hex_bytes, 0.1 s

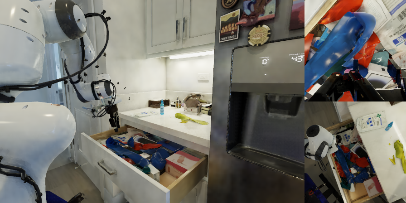R -224 315 900, 19 98 10, -3 -9 100, 50. Camera 293, 0 16 99, 100 0 0

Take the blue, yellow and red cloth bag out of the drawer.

8248068128047FF8186AD
